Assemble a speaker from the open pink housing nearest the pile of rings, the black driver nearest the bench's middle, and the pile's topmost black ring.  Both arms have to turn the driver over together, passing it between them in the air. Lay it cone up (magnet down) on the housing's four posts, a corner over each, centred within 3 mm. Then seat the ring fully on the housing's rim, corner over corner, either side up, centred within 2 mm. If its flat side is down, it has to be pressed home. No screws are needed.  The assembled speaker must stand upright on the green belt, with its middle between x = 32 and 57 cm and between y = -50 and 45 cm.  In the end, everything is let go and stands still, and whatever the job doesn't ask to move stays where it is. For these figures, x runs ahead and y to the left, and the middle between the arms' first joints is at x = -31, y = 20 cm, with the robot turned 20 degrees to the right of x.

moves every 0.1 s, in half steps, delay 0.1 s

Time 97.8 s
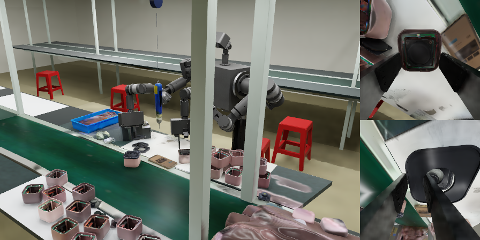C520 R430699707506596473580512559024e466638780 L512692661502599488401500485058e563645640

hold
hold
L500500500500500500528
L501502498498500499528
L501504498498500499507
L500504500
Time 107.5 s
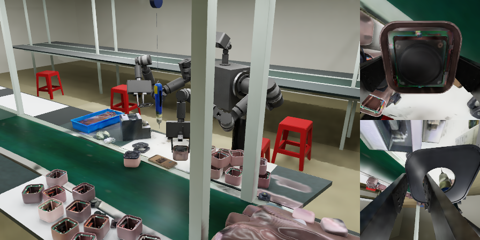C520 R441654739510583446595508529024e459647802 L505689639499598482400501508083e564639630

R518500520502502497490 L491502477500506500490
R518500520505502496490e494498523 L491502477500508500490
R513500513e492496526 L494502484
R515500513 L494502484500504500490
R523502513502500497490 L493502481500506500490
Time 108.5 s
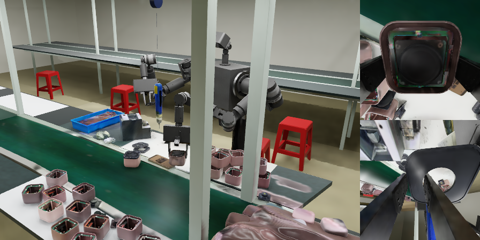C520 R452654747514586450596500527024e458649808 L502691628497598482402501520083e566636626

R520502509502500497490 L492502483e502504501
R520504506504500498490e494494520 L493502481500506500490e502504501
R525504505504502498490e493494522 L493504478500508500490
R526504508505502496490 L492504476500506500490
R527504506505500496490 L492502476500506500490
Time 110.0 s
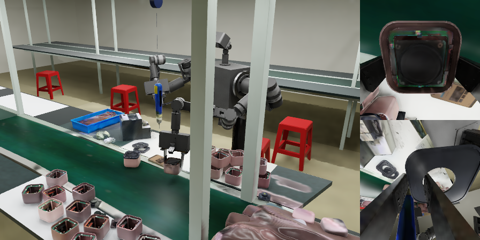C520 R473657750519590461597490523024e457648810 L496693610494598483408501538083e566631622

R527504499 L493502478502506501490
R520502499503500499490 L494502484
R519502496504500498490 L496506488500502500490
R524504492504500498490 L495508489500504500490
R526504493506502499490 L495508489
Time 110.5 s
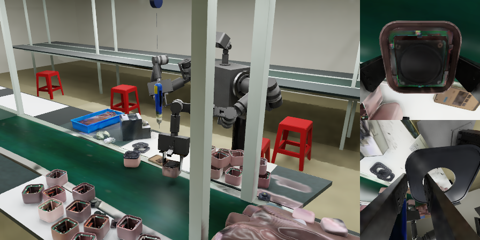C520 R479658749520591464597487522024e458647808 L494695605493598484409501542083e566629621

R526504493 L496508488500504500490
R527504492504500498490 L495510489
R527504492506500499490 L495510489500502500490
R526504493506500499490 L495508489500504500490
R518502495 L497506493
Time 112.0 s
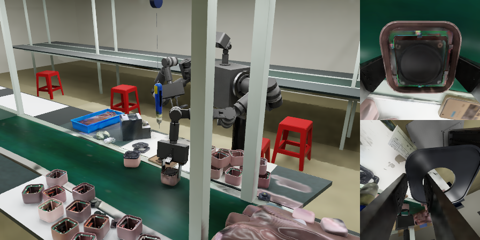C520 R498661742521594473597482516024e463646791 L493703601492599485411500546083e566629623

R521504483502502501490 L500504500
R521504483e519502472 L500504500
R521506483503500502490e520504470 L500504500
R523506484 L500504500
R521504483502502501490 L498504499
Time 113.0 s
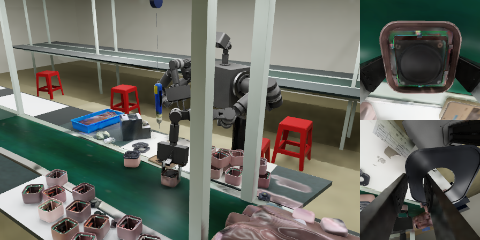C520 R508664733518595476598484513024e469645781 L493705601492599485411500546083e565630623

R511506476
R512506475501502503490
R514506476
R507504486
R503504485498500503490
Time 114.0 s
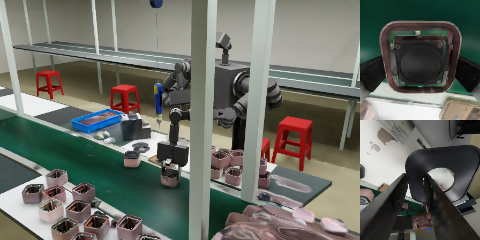C520 R512667720512596474599491511024e475643774 L493705601492598485411500546083e565630623

R501506474498502503490
R501504484
R497502483498500503490
R492504476496500507490
R492504473496502507490e512506493
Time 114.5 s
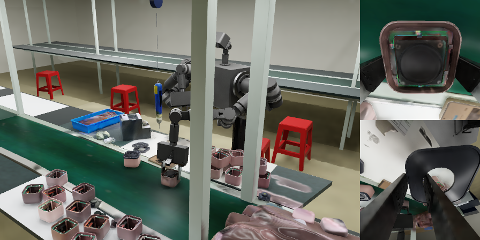C520 R512668714508596472599495510024e476642772 L493705601492598484411500546083e565630623

R491504474495502504490e512508493
R492506476495500504490
R491506474496500507490
R492504473496500507490
R493504481
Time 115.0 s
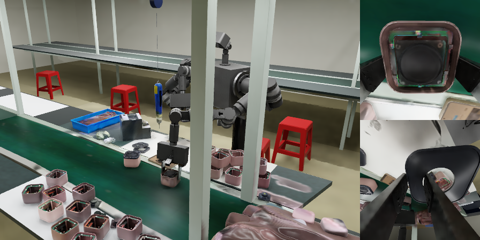C520 R510669707503594467600501510024e478642771 L493705601492598484411500546083e565630623

R492504483497502505490
R488502478494502506490
R485502476494500506490
R484504477496500507490
R485504476494502508490e509510497
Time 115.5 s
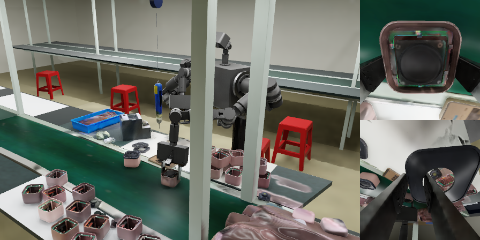C520 R507670701498593463599506509024e478642770 L493705601492598484411500546083e565630623

R485504476493502507490e512512496
R487504477494500506490
R492502483
R490502483497500505490
R485502480494500506490
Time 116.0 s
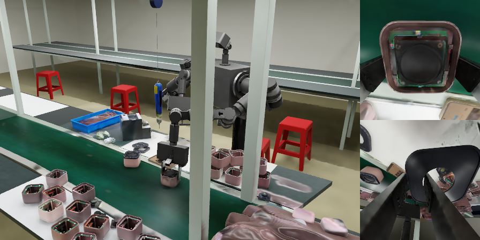C520 R503671695493591459599512508024e479643770 L493705601492598484411500546083e565630623

R484502477494502506490
R484502477493502507490
R484502477493500507490e507510500
R483504479496500507490e510510499
R484504477496502507490
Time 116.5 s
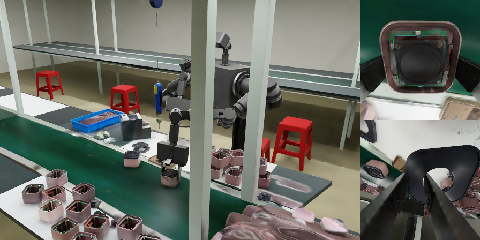C520 R498671689486587453598519506024e479643770 L493705601492598484411500546083e565630623

R486502478494500506490
R485500480494500506490
R483502482496502507490
R486502481496500507490
R486500481494500506490
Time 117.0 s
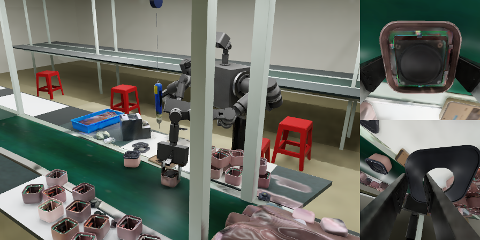C520 R495672683481584449597524504024e480644770 L493705601492598484411500546083e565630623

R487500484495500504490e507510500
R489502488497500505490e510510499
R491502489
R491500489498500503490
R492500490496500502490
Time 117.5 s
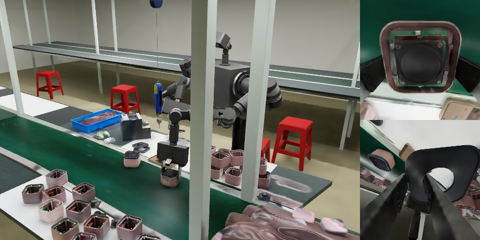C520 R491672680478581446596528503024e480645771 L493705601492598485411500546083e565630623

R494500491496500502490
R493500493
R494500494498500503490
R496500495
R496500495
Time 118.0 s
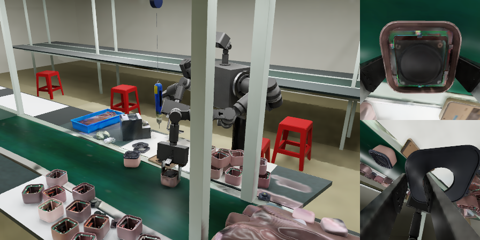C520 R490672677476579444595531502024e480645771 L493705601492598485411500546083e565630623

R496500495499502502490
R496502495e508508498
R496502495
R498500496499500502490
R498500496
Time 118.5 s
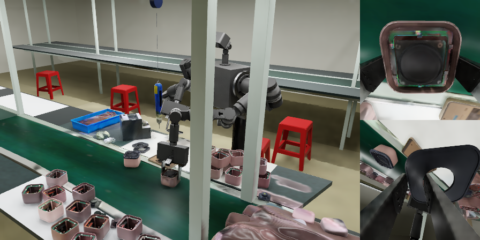C520 R488672676474579444595532501024e481646771 L493705601492598485411500546083e565630623

R496500495
R496500495499500502490
R498500496
R498500496
R498500496499500502490
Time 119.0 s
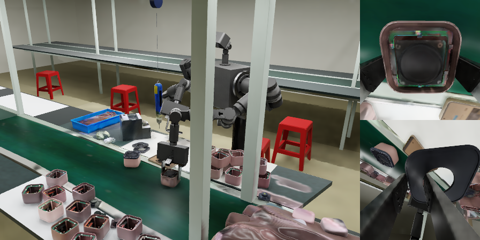C520 R488672675473578443594533501024e481646770 L493705601492598485411500546083e565630623

R498500496
R498500496
R497500498499500502490
R497500498
hold
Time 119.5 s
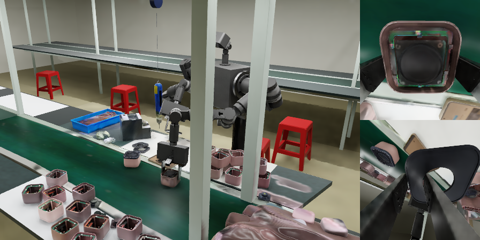C520 R487672674472577442594534500024e481646770 L493705601492598485411500546083e565630623

hold
hold
hold
L500502500500500500514
hold
hold
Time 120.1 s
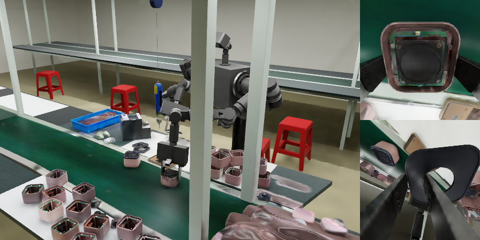C520 R487672674472577442594534500024e481646770 L493705601492598484411500546086e565630623

hold
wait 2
L500488500
L500478500
L502462504
L502444508
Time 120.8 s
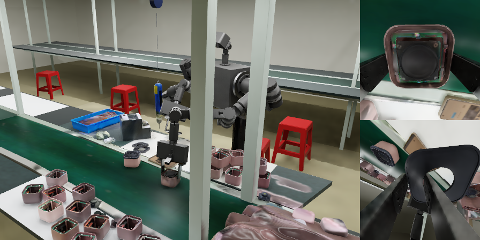C520 R487672674472577442594534500024e481646770 L493702602492598484411500547087e566630623

L508444539505492503500
L515448568510484507500
L512468554507490504500
L506486531503496502500
L506490523503494502500
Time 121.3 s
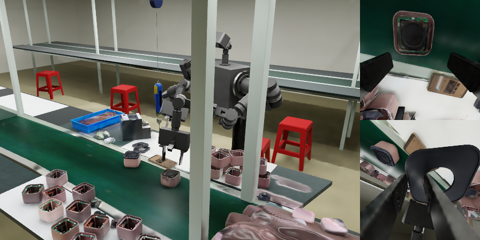C520 R487672674472577442594534500024e481646770 L494689613489599488408495539087e568630620

L505488525503494502500
L505490525503496502500
L505490525503496502500e502518508
L508490524503494502500e501516510
L508490524503494502500
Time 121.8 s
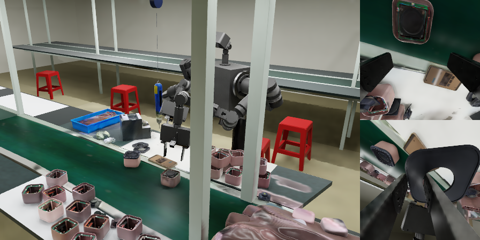C520 R487672674472577442594534500024e481646770 L496687619488599491406492534087e568633621

L503494514
L503494514502498501500
L504490522502496501500
L505490525503496502500
L505488525503496502500
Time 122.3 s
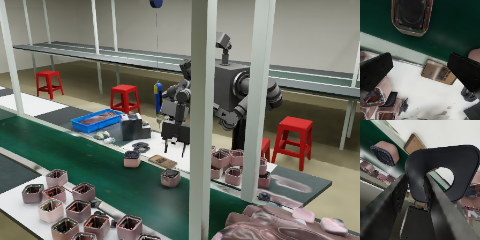C520 R487672674472577442594534500024e481646770 L497684625486599492405489530087e568635622

L506490523503494502500
L505490525503494502500
L505490525502496501500
L505488525503496502500
L505492518
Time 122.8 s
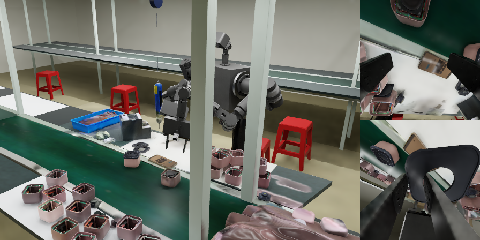C520 R487672674472577442594534500024e481646770 L498681631485599494404486525087e568637623

L505492518502496501500
L504490522503494502500
L505490525503494502500e501496496
L505490525503496502500e501494496
L508490524503496502500
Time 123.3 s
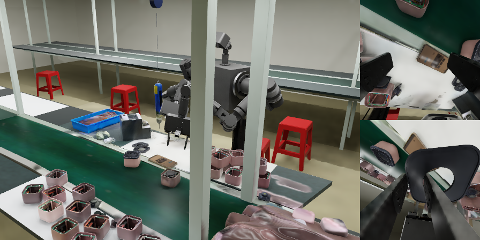C520 R487672674472577442594534500024e481646770 L500679638483599496403484520087e568638624

L506488523503494502500
L505488525502496501500
L505490525502496501500
L503494514
L503494514502498501500e501492491
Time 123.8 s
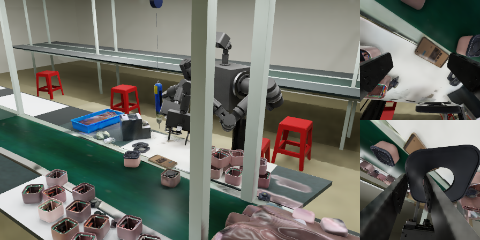C520 R487672674472577442594534500024e481646770 L501676644481598498403482515087e567638626

L504490522503494502500e501490491
L506488523503494502500
L506490523503496502500
L505490525503496502500
L505488525503496502500
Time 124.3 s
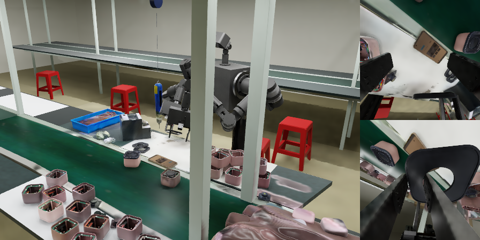C520 R487672674472577442594534500024e481646770 L502673649479598500403479510087e566638626

L505488525503496502500
L505490525503494502500e497492498
L503494514e501488491
L504494512
L505490521502496501500
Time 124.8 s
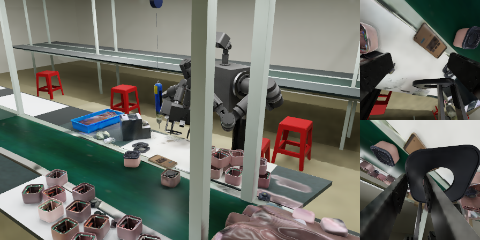C520 R487672674472577442594534500024e481646770 L503671655478597501403478505087e566637627

L505488525503494502500
L505490525503494502500
L505490525503496502500
L505488525503496502500
L505488525503494502500e496490499
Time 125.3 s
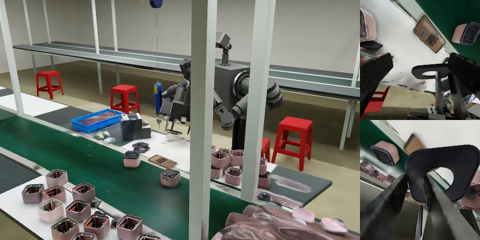C520 R487672674472577442594534500024e481646770 L504667662476597503403476500087e564637629

L506490523503496502500e497488498
L503494514
L503496514502498501500
L502496518502496501500
L501498520
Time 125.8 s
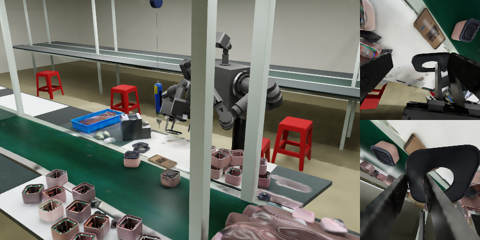C520 R487672674472577442594534500024e481646770 L505666667474596505403474496087e563636630

L502498518502498501500
L502498516502496501500
L503498514e499494497
L503498514502498501500e501494496
L501498510
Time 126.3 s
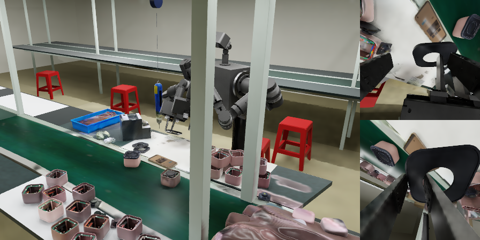C520 R487672674472577442594534500024e481646770 L506665672473596505404474493087e562636632

L501498510502498501500
L501498510
L502498508
L502498508502498501500
L501500506
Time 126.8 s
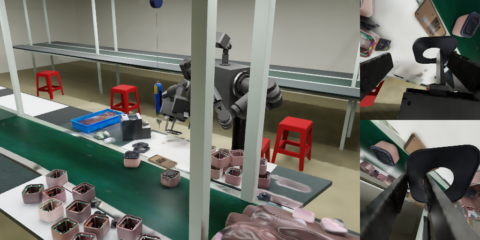C520 R487672674472577442594534500024e481646770 L506664674472596506404473491087e562636633

L499502504
L499504504
L499504504
L499504504
L501502503
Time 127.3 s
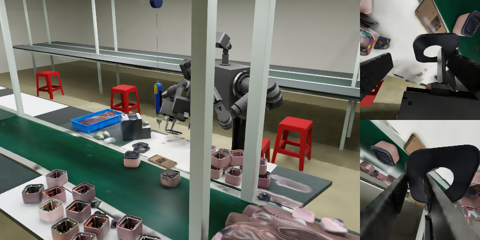C520 R487672674472577442594534500024e481646770 L506665675472596506404473491087e562636634

L501502503
L498504503
L498504503
L501502503
L501502503
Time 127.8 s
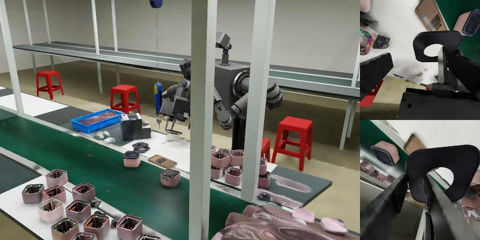C520 R487672674472577442594534500024e481646770 L506666676472596506404473491087e562637634

L499504504
L499504504
L499502502
L499500502
hold
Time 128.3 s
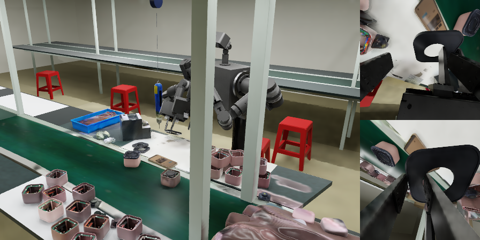C520 R487672674472577443594534501024e481646771 L506667676472596505404472490087e562637634

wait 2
L500500500500500500460
L500500500500500500460
L501500498500500500477
L502500497500498500490
L498508499502500501500
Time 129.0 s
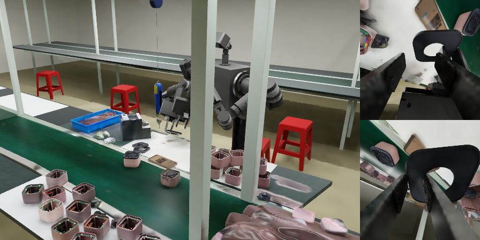C520 R487673674472577443594534501024e481646771 L506666676472596506404472490044e562637635

L494516501503504499500
L494512501
L496512502
L496514502503502499500
L496512499
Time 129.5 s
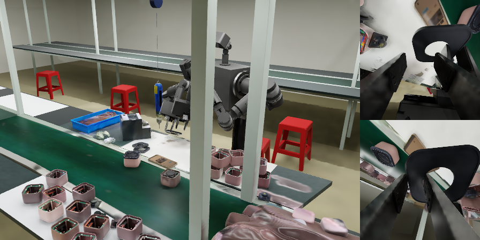C520 R487673674472577443594534501024e481646771 L505670678472596508404473492042e562639634

L496512499
L497512501502502501500
L497510501
L497508501
L497506501501500498500
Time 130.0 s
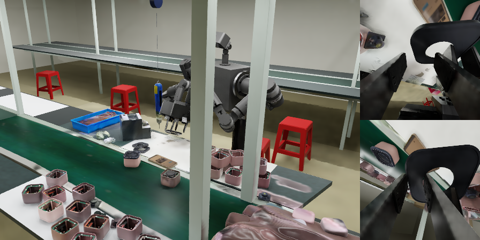C520 R487673674472577443594534501024e481646771 L504673678472596510404473493042e564641633

L498508499
L498506499
L498506499
L498506499
L497504498
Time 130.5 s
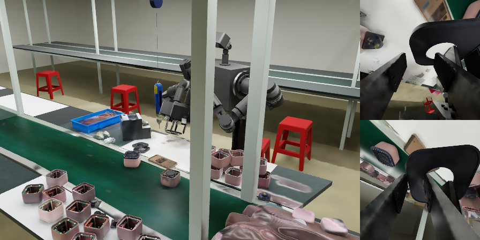C520 R487673674472577443594534501024e481646771 L504674678473596511404474493042e564641633

L498504499
L498504499
L498504499
L498504499
L499504497
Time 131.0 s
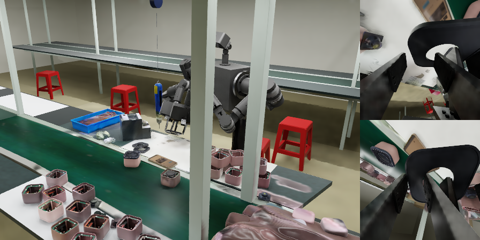C520 R487673674472577443594534501024e481646771 L503676678473596511404474493042e564642633

L499504497
L498504499
L498504499
L498504499
L498504499
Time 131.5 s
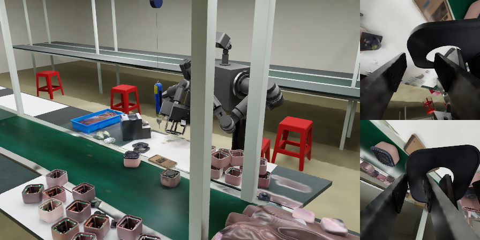C520 R487673674472577443594534501024e481646771 L503677677473596511404474493042e564642633

hold
hold
hold
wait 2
L501500498500502500466
L500500500500502500466
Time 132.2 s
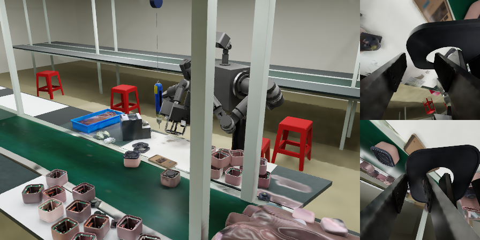C520 R487672674472577443594534500024e481646771 L503677677473596511404474493032e565643633

L500500500500500500486
L500500500500500500486
L500500500500500500486
hold
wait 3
R500500500500500500514
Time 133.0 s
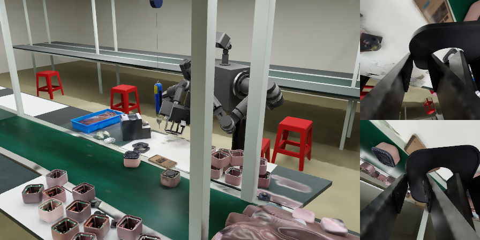C520 R486672674472577443594534500024e481646771 L503677677473596510404474493022e565643633

R500500500500500500512
hold
hold
hold
hold
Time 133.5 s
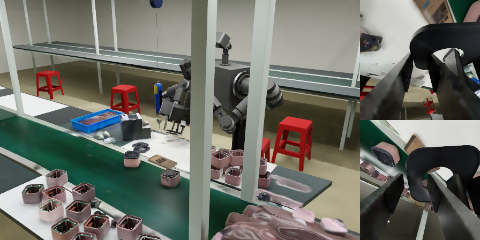C520 R487672674472577443594534500036e481646771 L503677677473596510404474494021e565643633

R502498501
R502496504
R503486509
R505478513
R507478512
R507480512
R507478514
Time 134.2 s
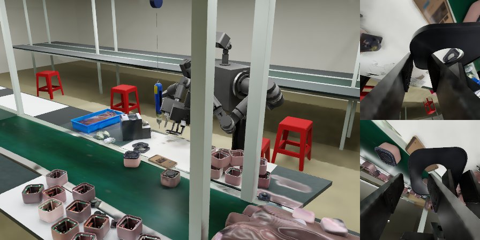C520 R488668677472577443594535501036e481645770 L503677677473596510404474494021e565643633

R508478517
R507478514
R507478514
R505484511e507506497
R504488508e508506498 L499500487
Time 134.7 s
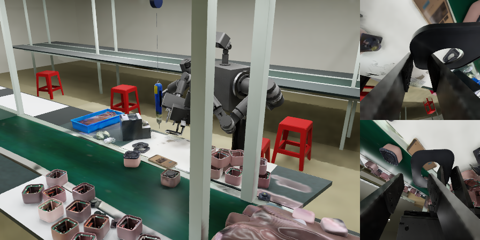C520 R490662681472577443594535500036e480643769 L503677677473596510404474494021e565643633

R507486512 L497498476
R505486511 L497498476
R502492504 L498500477
L498500474
L497500472502498501490
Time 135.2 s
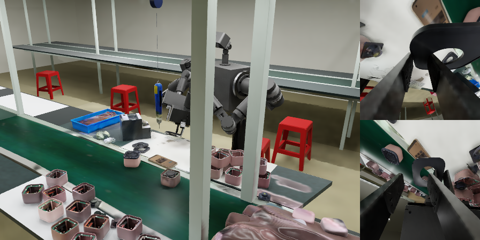C520 R491660683472577443594535501036e481643768 L502677671473596510404474494021e566643630

L497500472e508508491
L497500472e507506493
L496500473
L496500473503494499490
L497502472507490500490
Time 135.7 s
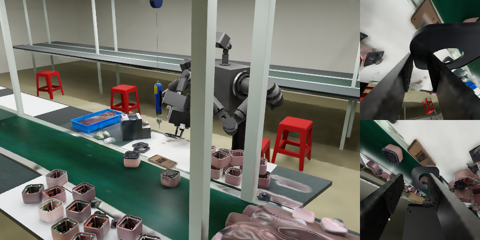C520 R491660683472577443594535501036e481643768 L501677664472595511404473492021e569644627

L498502474507490500490
L498504474506490499490
L497504472507490500490
L500502483504494501490
L498502484506494499490
